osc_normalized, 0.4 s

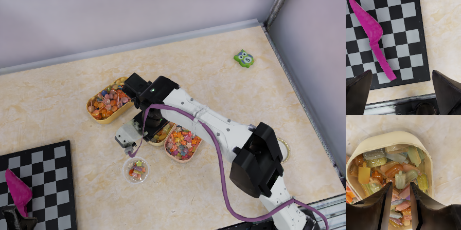R 404 -10 51, -1 24 -97, 84 52 12, 24. L 200 349 197, 62 -11 -78, -16 -99 1, 85. Camera 152 0 740, 36 -10 -93, -24 -97 1

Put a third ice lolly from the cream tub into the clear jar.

[0.000, -0.005, -0.046, -0.002, 0.003, 0.000, 0.41, 0.000, 0.000, 0.000, 0.000, 0.000, 0.000, -1.00]
